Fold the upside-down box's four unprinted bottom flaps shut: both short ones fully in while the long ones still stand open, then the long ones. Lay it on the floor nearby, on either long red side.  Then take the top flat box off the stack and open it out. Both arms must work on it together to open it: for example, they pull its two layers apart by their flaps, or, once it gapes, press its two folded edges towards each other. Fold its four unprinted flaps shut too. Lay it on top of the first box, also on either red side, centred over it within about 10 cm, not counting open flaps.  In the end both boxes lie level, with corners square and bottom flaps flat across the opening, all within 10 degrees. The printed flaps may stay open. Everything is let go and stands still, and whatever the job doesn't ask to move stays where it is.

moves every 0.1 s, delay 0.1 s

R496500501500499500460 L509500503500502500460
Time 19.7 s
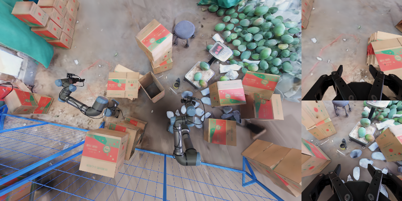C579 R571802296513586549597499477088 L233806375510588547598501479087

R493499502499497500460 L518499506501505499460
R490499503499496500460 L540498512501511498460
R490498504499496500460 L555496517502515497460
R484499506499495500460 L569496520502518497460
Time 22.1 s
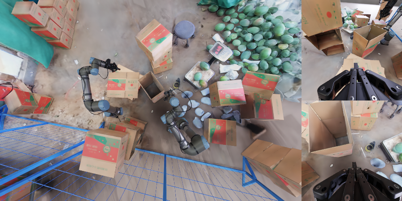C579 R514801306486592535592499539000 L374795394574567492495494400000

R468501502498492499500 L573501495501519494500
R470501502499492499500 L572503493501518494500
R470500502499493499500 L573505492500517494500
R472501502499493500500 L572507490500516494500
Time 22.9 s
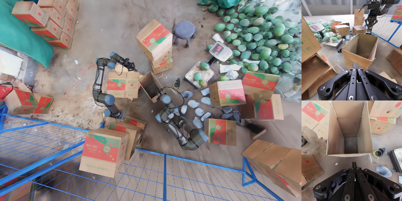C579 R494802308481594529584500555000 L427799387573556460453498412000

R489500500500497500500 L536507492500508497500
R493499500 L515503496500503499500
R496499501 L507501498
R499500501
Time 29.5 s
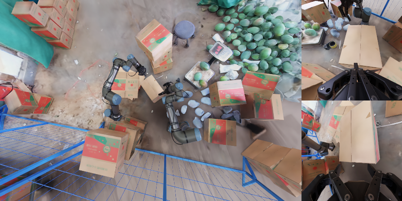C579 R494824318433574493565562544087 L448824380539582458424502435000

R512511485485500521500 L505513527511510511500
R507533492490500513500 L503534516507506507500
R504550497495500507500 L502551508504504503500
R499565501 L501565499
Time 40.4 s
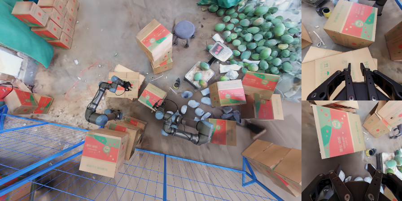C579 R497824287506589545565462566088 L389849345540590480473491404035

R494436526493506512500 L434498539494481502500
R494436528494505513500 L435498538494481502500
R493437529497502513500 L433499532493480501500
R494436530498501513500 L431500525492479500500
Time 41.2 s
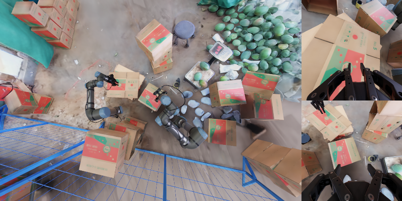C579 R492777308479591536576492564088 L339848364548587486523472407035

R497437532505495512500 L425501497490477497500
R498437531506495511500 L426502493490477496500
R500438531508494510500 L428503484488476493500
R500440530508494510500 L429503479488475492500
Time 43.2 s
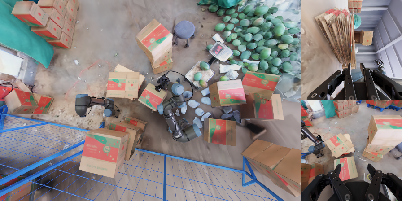C579 R491738327453577544569500573088 L280867320591500542500400500035

hold
hold
L507500503
L513500506
L527500514
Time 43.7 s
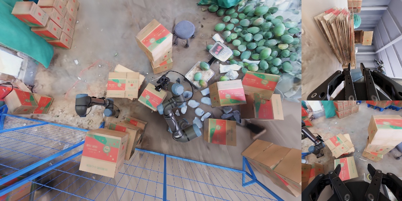C579 R491738327453577544569500573088 L281867321591500542500400500035

L536500518
L537500518
L530500514
L516500508
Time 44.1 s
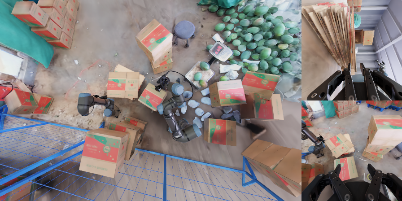C579 R491738327453577544569500573088 L293867326591500542500400500035

L507500504
hold
hold
hold
L500500500499501500464
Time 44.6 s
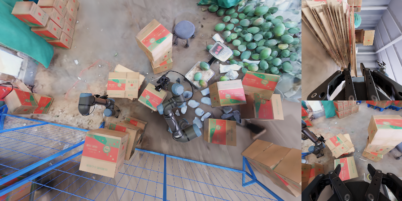C579 R491738327453577544569500573088 L295867328591500542500400500035

L500500500499501500464
L500500500500500500465
L500500500500500500480
L500500500500500500494
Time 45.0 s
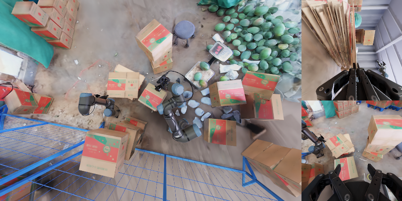C579 R491738327453577544569500573088 L295867328591500541500400500005

L500500500500500500495
L500500500500500500495
hold
hold
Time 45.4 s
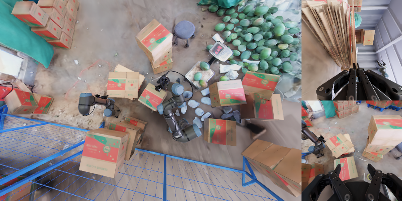C579 R491738327453577544569500573088 L295867328591500541500400500005

hold
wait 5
L492500506500502500495
L484500512500504500495
L475500521500506499495
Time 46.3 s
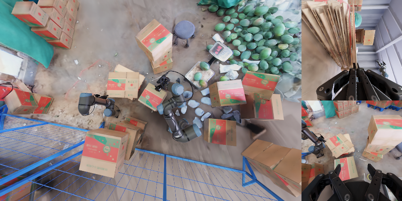C579 R491738327453577544569500573088 L294867329592501540500400500005

L472500525500507499495
L467500530500508499495
L466500530500509500495
L465500532500509500495
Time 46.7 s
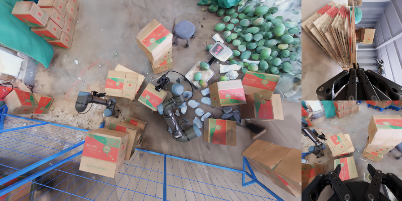C579 R491738327453577544569500573088 L283867338595500531500400500005

L466500532500510500495
L466500533500509499495
L467500533500509499495
L468501533500509499495
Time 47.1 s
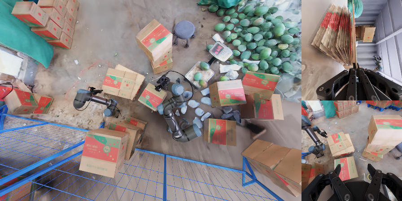C579 R491738327453577544569500573088 L270867350598500520500400500005

L468501533500510500495
L469501533500510500495
L470500532500509500495
L475501528500508499495
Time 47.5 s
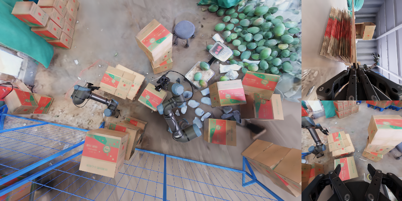C579 R491738327453577544569500573088 L257867364600500506500400500005

L479501523500506499495
L489501513500504500495
L496500505
hold
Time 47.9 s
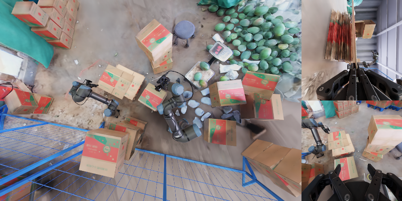C579 R491738327453577544569500573088 L251867369600500501500400500005

hold
hold
L501500500500500500531
L501500500500500500531
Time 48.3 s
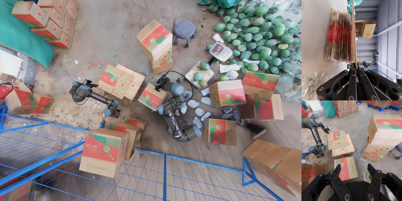C579 R491738327453577544569500573088 L252867369600500501500400500005

L500500500500500500531
L500500500500500500520
L500500500500500500509
hold
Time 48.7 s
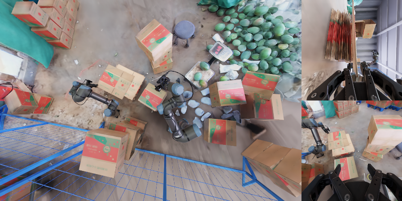C579 R491738327453577544569500573088 L252867369600500501500400500035

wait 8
L502500508500501500500
L504500516500502500500
L511500535499505499500
L516500547499508499500
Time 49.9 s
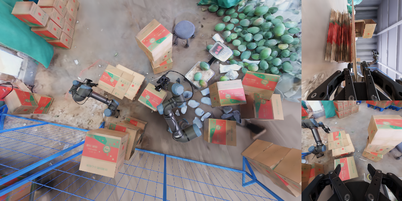C579 R491738327453577544569500573088 L253867373600500499500400500036

L526500554500509499500
L532501552500508500500
L538501550500506500500
L540501550499506500500
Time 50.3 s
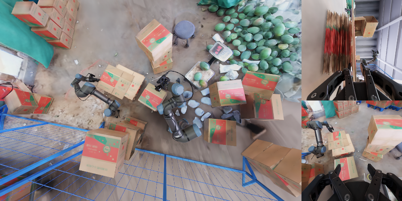C579 R491738327453577544569500573088 L262867392599500489500400500036

L537501536500504499500
L532502524500503499500
L525501508
L522501502
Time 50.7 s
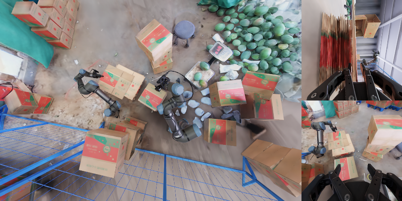C579 R491738327453577544569500573088 L275867404599500484500400500036

L513501498
L506500500
hold
hold
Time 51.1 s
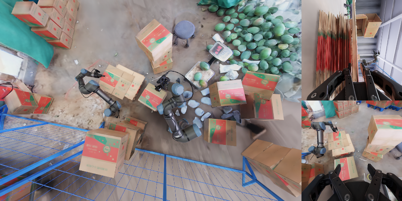C579 R491738327453577544569500573088 L279867404599499483499400500036

hold
L500500500500500500464
L500500500500500500464
L500500500500500500464
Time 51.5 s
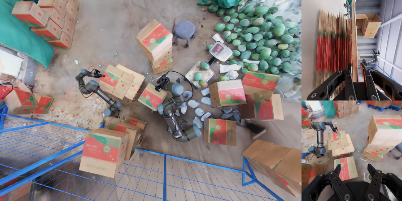C579 R491738327453577544569500573088 L279867404599499483499400500028

L500500500500500500479
L500500500500500500494
L500500500500500500495
L500500500500500500495
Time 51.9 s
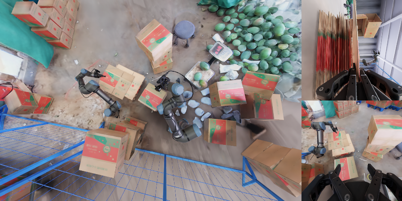C579 R491738327453577544569500573088 L279867404599499483499400500005

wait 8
L500494500
L500489500
L501475499
L503466499
L517458495504501498495
L529457491508502496495
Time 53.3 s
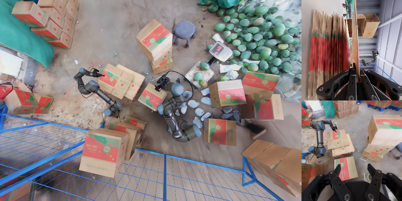C579 R491738327453577544569500573088 L280858404599499483499400500005

L542457486512503494495
L546458485513503493495
L551461484513503492495
L552464484513502492495
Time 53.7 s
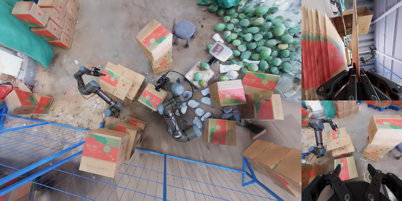C579 R491738327453577544569500573088 L295843399598495479492401485005

L554466483514502492495
L554467483514503492495
L555468482514503491495
L555469482514503491495
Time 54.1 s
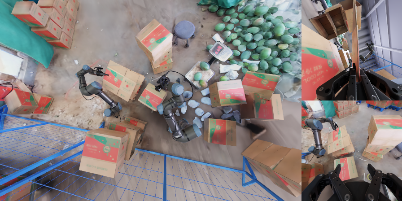C579 R491738327453577544569500573088 L315830393596489475481407469005

L555470482515503491495
L555470482514503491495
L556472482514503490495
L557473481514503490495
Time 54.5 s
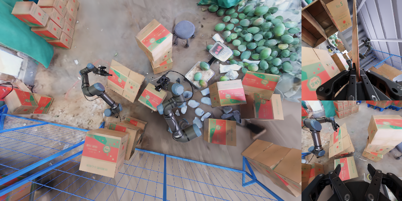C579 R491738327453577544569500573088 L335820387593483469469417454005

L557475481515503490495
L557476481514503490495
L558478481514503489495
L559480481514503489495
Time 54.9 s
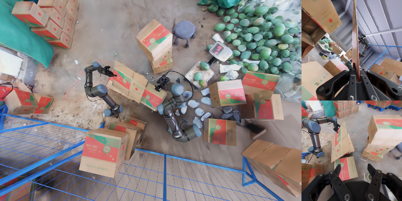C579 R491738327453577544569500573088 L356811380589477461457432441005

L560482481515503489495
L560483481514503489495
L560485480514503489495
L560488481514503489495
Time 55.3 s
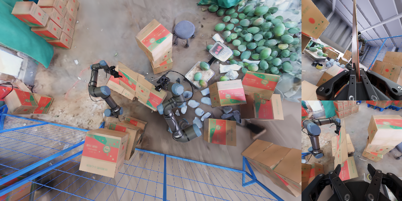C579 R491738327453577544569500573088 L378804373584473454446450432005

L560492481514503489495
L561495481514504488495
L561498481514504488495
L562498481514504487495
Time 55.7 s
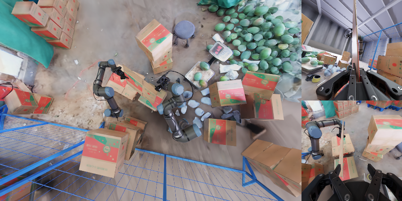C579 R491738327453577544569500573088 L400801366578471445438472427005

L560499481513503488495
L558500482512503488495
L543501486509502491495
L530502491507501494495
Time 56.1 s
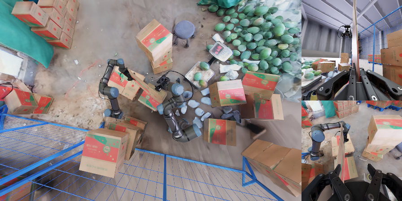C579 R491738327453577544569500573088 L421800359571469437432494427005

L513501496503500498495
L506501499
hold
hold
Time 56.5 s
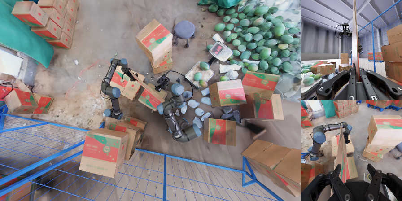C579 R491738327453577544569500573088 L427800357570470435432500427005

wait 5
R493501506
R485502512
R467505526499499499500
R455508536498499498500
R445511544498499498500
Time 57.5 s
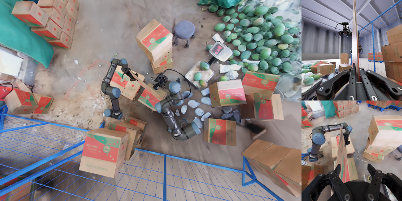C579 R484739333454577543568500573088 L427801357570469435432500427005

R444511545498499498500
R445514544498498498500
R447516543497498498500
R459530533
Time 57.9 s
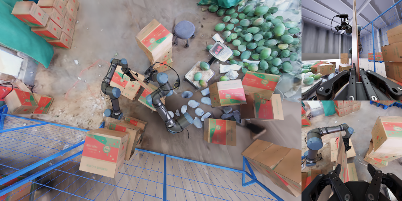C579 R465743349455580541567500574088 L427801357570469435432500427005

R469541525
R477537505
R476522491
R479509476
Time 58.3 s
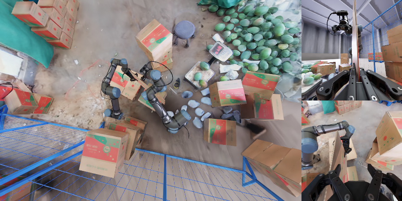C579 R453755356455581539567501574088 L427801357570469435432500427005

R482505472
R502503468
R520504468
R534505467
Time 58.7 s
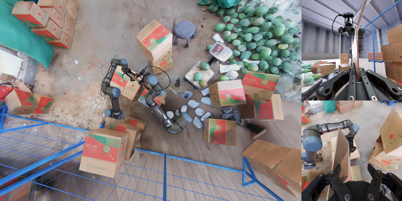C579 R450758346455581539567501574088 L427801357570469435432500427005

R534505467
R518506467
R503508468
R486508469
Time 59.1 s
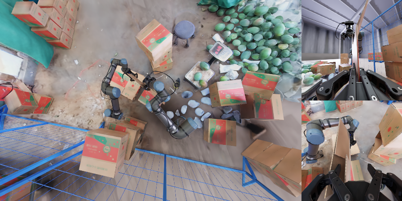C579 R460760334455581539567501574088 L427801357570469435432500427005

R482509470
R495503486
R513497501
R516495508
